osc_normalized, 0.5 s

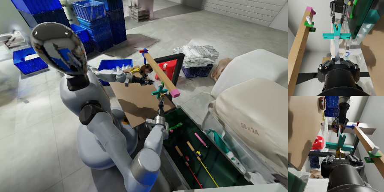R 479 -152 616, 63 77 3, -8 2 100, 34. L 511 19 618, 78 -62 -9, -10 2 -100, 18. Camera 75 -585 1304, 32 57 -76, 87 -49 0

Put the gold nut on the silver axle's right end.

[0.011, 0.061, -0.001, 0.000, 0.000, 0.000, 1.00, 0.000, 0.000, 0.000, 0.000, 0.000, 0.000, 1.00]
